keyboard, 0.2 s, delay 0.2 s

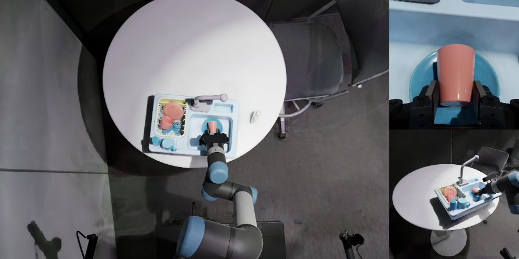R 85 1407 202, -3 74 68, 100 0 4, 32. Camera 1475, 0 99 15, 100 0 0

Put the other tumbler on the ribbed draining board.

> r6 x32
